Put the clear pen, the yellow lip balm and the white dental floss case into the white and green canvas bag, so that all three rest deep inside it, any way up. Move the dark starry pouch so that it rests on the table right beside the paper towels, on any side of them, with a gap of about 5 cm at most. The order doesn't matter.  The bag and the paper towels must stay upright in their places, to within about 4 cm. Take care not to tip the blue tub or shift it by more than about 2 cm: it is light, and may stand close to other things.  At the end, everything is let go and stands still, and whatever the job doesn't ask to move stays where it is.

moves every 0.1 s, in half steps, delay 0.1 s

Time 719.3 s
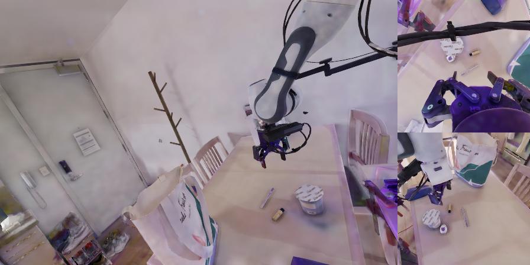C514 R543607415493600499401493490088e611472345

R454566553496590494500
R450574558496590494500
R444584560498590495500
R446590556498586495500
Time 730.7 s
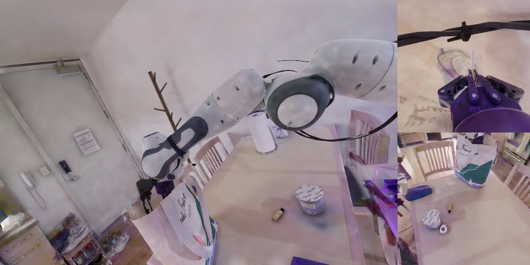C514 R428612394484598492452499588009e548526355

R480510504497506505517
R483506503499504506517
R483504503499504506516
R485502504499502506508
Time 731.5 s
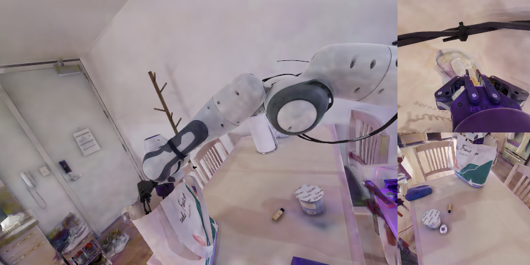C514 R426613395481598491454499589026e548528355

R494502499
hold
hold
hold
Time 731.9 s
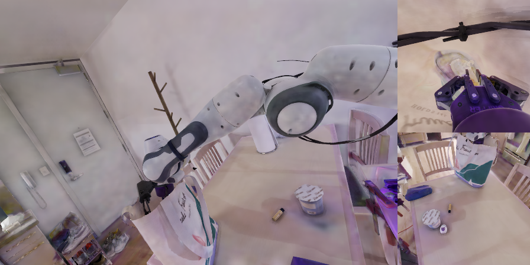C514 R425613395481598491454499589026e547529355

R500472500502494501500
R503444499503492504500
R504392497506484505500
R508348493507478508500
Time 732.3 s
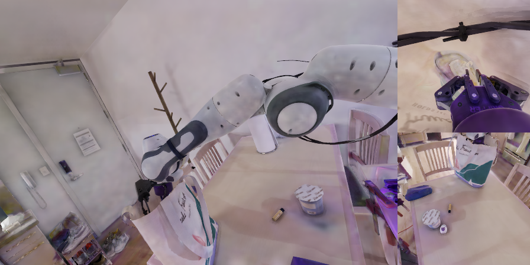C514 R423609395478597493452496587026e548526355

R515312492509474509500
R526298488508472506500
R537298487510470503500
R542306487512470503500
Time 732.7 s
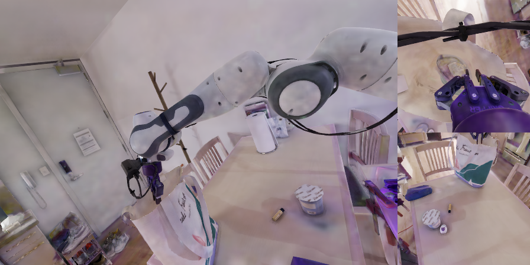C514 R421583395471596494443488581026e551518354

R579362474511478496500
R585422472506488492500
R628466456504494487500
R669506447503500481504
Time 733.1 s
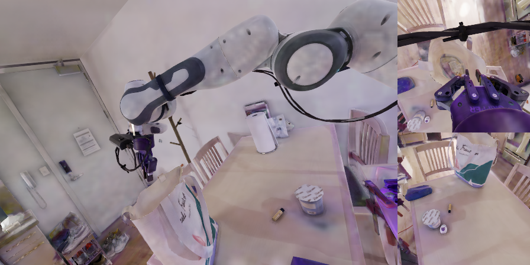C514 R427560392469595495436483575026e560503350

R702526441502502479500
R728558449500504478506
R749598455499508475500
R756648469498508472500
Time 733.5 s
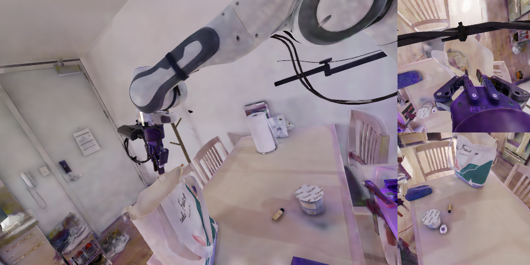C514 R445557389472596499437482576032e573488345

R755684475496508471500
R741694484497508474500
R714668495501506480500
R691638502503502486505
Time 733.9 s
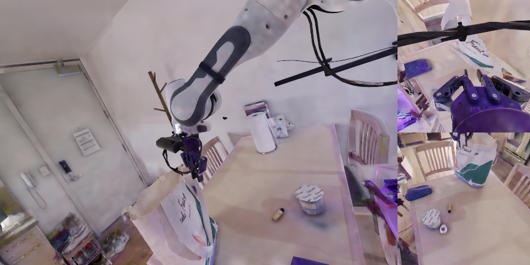C514 R472581391483599498440492580032e585479343

R677620506503500488505
R671614510503500488506
R667614513503500488500
R662614515503500490500
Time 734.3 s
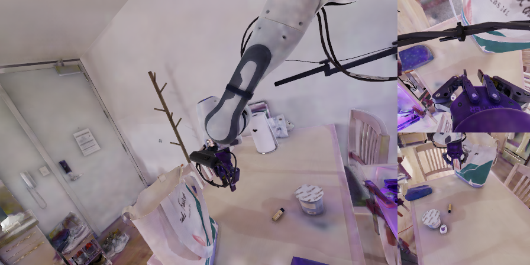C514 R496602395491600499443496582038e589477344

R659614515503500490500
R647616514501500489500
R632622511501498489500
R599612506500498491500
